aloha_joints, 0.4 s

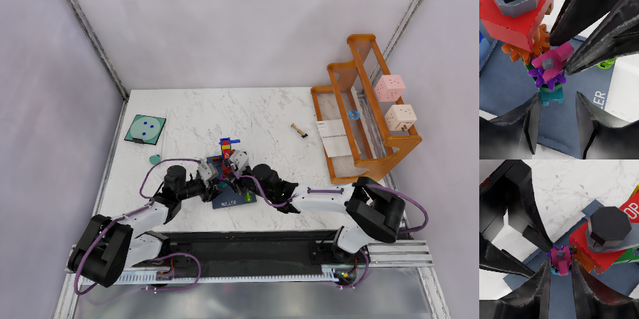R joints 58 90 41 30 4 0, 236 74 130, 54 79 -30, 83 -56 0, 20. L joints -23 67 14 28 38 14, 230 103 78, 42 -84 -33, -89 -46 4, 33. Camera -167 28 953, 50 0 -87, -1 -100 -1
[-0.393, 1.167, 0.238, 0.495, 0.662, 0.248, 0.38, 1.018, 1.567, 0.720, 0.530, 0.064, 0.002, 0.23]

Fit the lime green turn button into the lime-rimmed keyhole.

[-0.388, 1.169, 0.235, 0.507, 0.622, 0.243, 0.39, 1.022, 1.553, 0.704, 0.541, 0.077, 0.002, 0.24]
